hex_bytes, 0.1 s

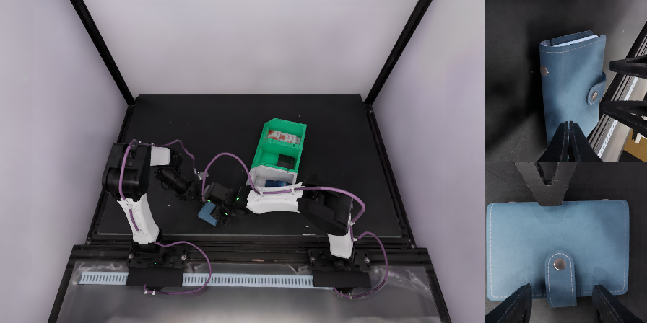R -97 926 347, -38 89 24, 52 -1 86, 40. L -167 929 379, 67 63 -39, 55 -78 -31, 0. Camera 965, -1 86 51, 100 2 0

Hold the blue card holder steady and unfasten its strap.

7FA8008198008008008957FF7E2806800800800FFF
